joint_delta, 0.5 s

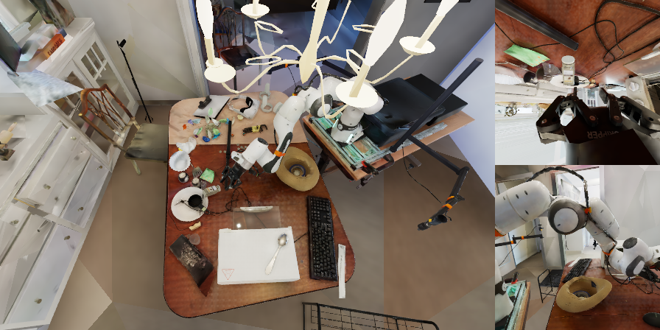R joints -11 68 13 -78 -17 195 -4, 871 18 125, 77 12 -63, -17 98 -2, 58. Camera 991 578 1195, -24 -49 -84, -90 43 0

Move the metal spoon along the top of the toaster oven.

R552402480374526517514499
